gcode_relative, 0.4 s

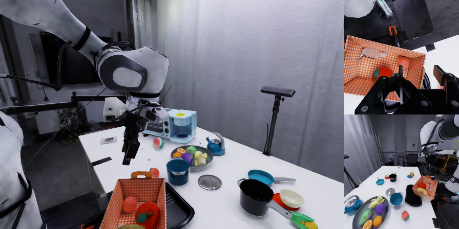R 284 91 265, -26 25 -93, 31 94 16, 63. Camera 121 -423 552, 55 79 -27, 82 -57 -3

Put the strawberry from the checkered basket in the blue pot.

G91 G1 X4.2 Y-12.8 Z-53.7 A1.6 B0.7 C-11.2 S62.5
